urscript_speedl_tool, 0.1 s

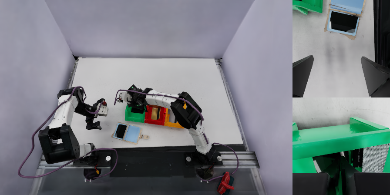R -45 935 500, -31 90 30, 20 -25 95, 0. L -237 820 351, 68 74 -3, -5 0 -100, 90. Camera 957, 0 86 52, 100 -1 0

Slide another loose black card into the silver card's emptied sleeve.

speedl(in_tool([0.000, -0.005, -0.002, 0.00, 0.00, 0.00]), a=5) # right
rq_move(254) # right
speedl(in_tool([0.000, 0.000, 0.000, 0.00, 0.00, 0.00]), a=5) # left
rq_move(5) # left
